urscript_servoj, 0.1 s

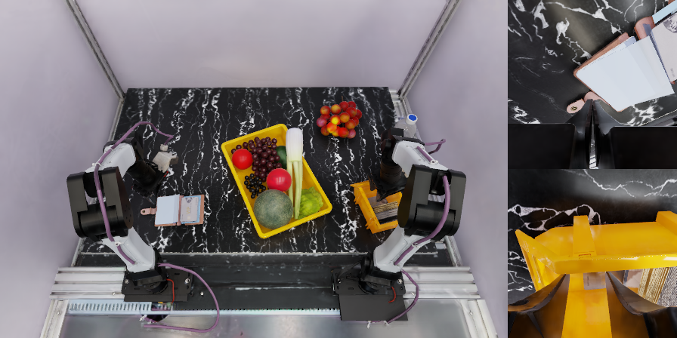R joints -11 98 61 -52 17 64, 271 -379 42, -3 -29 -96, -97 -24 11, 37. L joints 11 98 61 -54 11 43, 254 351 43, 2 -19 -98, -53 -84 15, 0. Camera -172 14 963, 50 1 -86, 0 -100 -1
servoj([-0.1973, 1.7190, 1.0718, -0.9070, 0.2961, 1.1104]) # right
rq_move(147) # right
servoj([0.1940, 1.7045, 1.0595, -0.9462, 0.1897, 0.7588]) # left
rq_move(255) # left

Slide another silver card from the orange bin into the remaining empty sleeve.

servoj([-0.1972, 1.7478, 1.0484, -0.8970, 0.2797, 1.0920]) # right
rq_move(144) # right
